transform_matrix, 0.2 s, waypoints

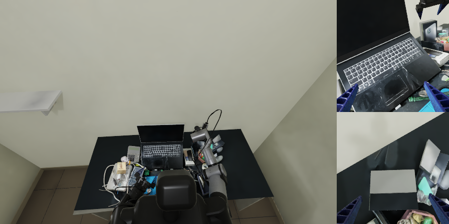R 622 -329 203, 55 -32 -77, -51 -86 0, 103. L 331 134 209, 86 -50 -9, -51 -83 -23, 103. Camera -97 1 1313, 68 -2 -73, -5 -100 -2
right matrix: 0.661 -0.510 0.550 0.622 -0.395 -0.860 -0.323 -0.329 0.638 -0.004 -0.770 0.203; gripper: 0.103
left matrix: -0.037 -0.509 0.860 0.331 -0.243 -0.830 -0.502 0.134 0.969 -0.228 -0.093 0.209; gripper: 0.103

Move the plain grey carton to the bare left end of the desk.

right matrix: 0.660 -0.523 0.540 0.625 -0.403 -0.852 -0.333 -0.328 0.634 0.002 -0.773 0.203
left matrix: -0.047 -0.513 0.857 0.331 -0.242 -0.827 -0.508 0.130 0.969 -0.231 -0.086 0.209
